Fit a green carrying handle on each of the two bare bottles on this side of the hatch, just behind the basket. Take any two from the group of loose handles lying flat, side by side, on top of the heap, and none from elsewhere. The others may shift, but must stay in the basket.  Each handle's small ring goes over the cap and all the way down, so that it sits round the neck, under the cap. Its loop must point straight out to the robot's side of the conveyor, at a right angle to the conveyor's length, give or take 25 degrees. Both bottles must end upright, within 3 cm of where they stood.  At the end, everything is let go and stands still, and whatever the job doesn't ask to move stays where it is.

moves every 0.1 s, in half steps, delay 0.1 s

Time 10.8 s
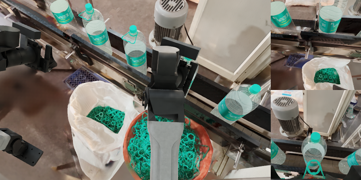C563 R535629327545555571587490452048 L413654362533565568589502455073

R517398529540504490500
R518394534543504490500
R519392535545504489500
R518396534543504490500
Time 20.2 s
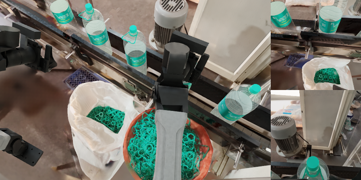C563 R545630343550537579585496448069 L413654362533565568589502455073

hold
R497496499
R491482485
R483470471
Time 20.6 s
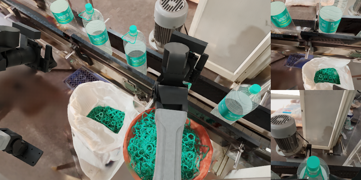C563 R545631343550538578585495448069 L413654362533565568589502455073

R468464442
R456458414
R463488387504502502500
R481528371503506505500
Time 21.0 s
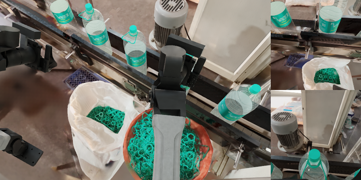C563 R541630337548539579587494450069 L413654362533565568589502455073

R511576382498510508495
R528600402498510508495
R535606418501510509500
R528602423504506511500
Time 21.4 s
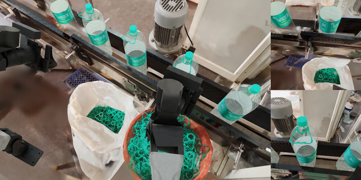C563 R542646314550547573585492447063 L413654362533565568589502455073

R523590426509504511500
R521582429512502512500
R523582433511502510500
R521586434510502508500
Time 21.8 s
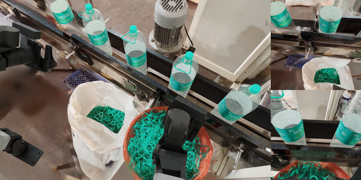C563 R546663301550552570583494445063 L413654362533565568589502455073

R518582440509500507500
R517576446508498505500
R515558459509496504500
R513546467508496502500
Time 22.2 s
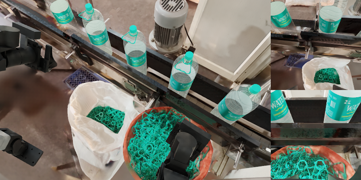C563 R551681287549557566581498441063 L413654362533565568589502455073

R507532477510494501500
R504524484509494499500
R501510495508496498500
R498500501508496498500
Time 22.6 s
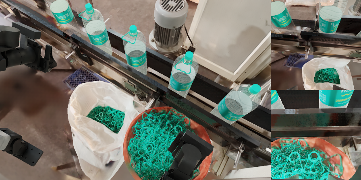C563 R552687283548558566581500442063 L413654362533565568589502455073

R499492505508496498500
R498494504508498498500
R498496501505498497500
hold
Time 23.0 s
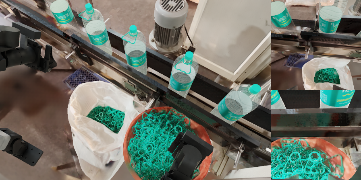C563 R552687284547556568582501443063 L413654362533565568589502455073

hold
hold
hold
hold
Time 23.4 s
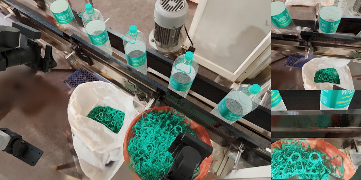C563 R552687284547555569582501443063 L413654362533565568589502455073

hold
R509506511
R519510524
R526520531
